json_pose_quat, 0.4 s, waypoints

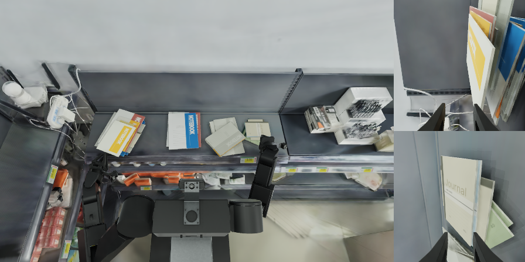R 475 -408 77, 83 0 -56, -56 0 -83, 26. L 351 457 107, 98 -20 -3, -2 5 -100, 29. Camera -149 4 1238, 50 -3 -87, -1 -100 3
{"right": {"position": [0.475, -0.408, 0.077], "rotation": [0.334, -0.624, 0.624, -0.332], "gripper": 0.026}, "left": {"position": [0.351, 0.457, 0.107], "rotation": [0.451, -0.443, 0.565, -0.530], "gripper": 0.029}}

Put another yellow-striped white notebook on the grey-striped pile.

{"right": {"rotation": [0.335, -0.624, 0.624, -0.331]}, "left": {"position": [0.367, 0.457, 0.072], "rotation": [0.459, -0.449, 0.543, -0.542], "gripper": 0.030}}
